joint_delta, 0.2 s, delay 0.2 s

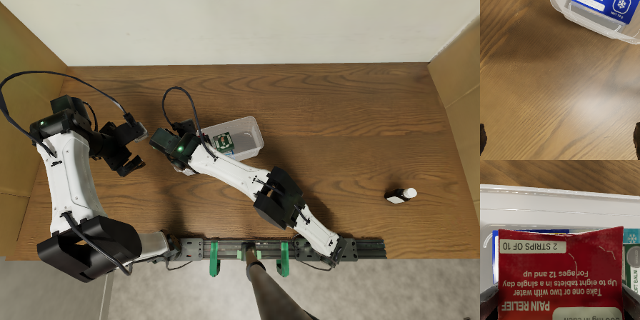R joints 60 136 124 -61 25 36, 331 170 105, 48 1 -87, 29 -94 15, 67. L joints 26 89 84 -78 14 77, 278 349 202, 21 -16 -96, -76 -65 -5, 94. Camera 42 19 838, 32 1 -95, 0 -100 -1

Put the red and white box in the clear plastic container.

R497493440570496496496 L500500500500500500501
